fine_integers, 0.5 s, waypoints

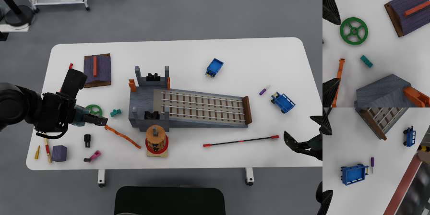R 419 -458 78, 76 18 -62, 45 -84 30, 95. L 430 270 114, 33 -13 -94, -36 -93 1, 95. Camera 146 -4 860, 39 4 -92, 2 -100 -4
41852,-45780,7823,26322,8594,13355,9477,43015,26996,11391,29727,-5462,5407,9480

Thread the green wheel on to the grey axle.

41852,-45780,7823,26322,8594,13355,9480,46994,32179,4495,30339,-3291,5478,9480
